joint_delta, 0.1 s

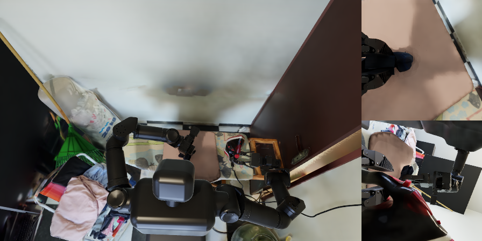R joints 25 -69 0 -85 -65 -49 86, 301 -343 121, 13 99 -7, 95 -11 29, 28. L joints 82 163 76 -108 157 25 70, 358 -72 46, 20 -12 -97, -50 -87 0, 24. Camera -135 -25 1252, 52 1 -86, 4 -100 1

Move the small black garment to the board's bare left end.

R483509501504497493503472 L476483517484528510515476
